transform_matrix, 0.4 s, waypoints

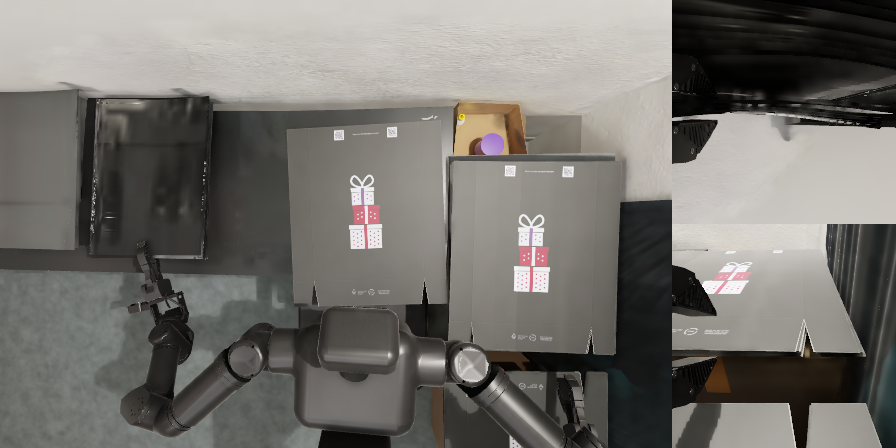R -175 -626 93, 82 1 -57, -57 -2 -82, 40. L 205 682 121, 95 31 -7, 7 1 100, 20. Camera 313 -19 1311, -3 8 -100, 2 -100 -8
right matrix: 0.016 -0.574 0.819 -0.175 -1.000 -0.018 0.007 -0.626 0.011 -0.819 -0.574 0.093; gripper: 0.040
left matrix: -0.314 0.067 0.947 0.205 0.949 0.009 0.315 0.682 0.013 0.998 -0.067 0.121; gripper: 0.020

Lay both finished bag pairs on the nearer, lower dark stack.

right matrix: 0.016 -0.575 0.818 -0.176 -1.000 -0.018 0.006 -0.626 0.011 -0.818 -0.576 0.093
left matrix: -0.324 0.110 0.940 0.219 0.945 0.008 0.326 0.733 0.028 0.994 -0.106 0.106; gripper: 0.000
